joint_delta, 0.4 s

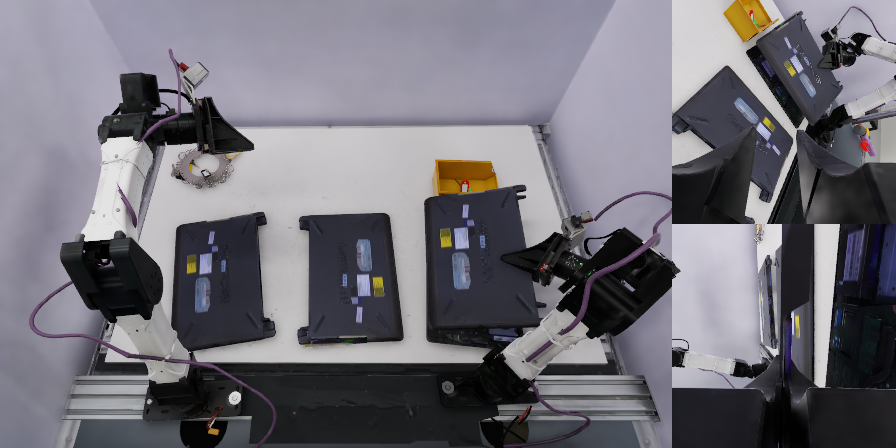R joints -54 104 59 -80 -71 -46, 237 -369 138, 65 71 -26, -5 -30 -95, 2. L joints 2 108 111 -49 72 -5, 412 162 337, 26 -94 -23, -58 -35 74, 36. Camera -165 -11 950, 53 0 -85, -4 -100 -3

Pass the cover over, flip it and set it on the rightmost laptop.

R480541451579512466498 L500500500500500500501
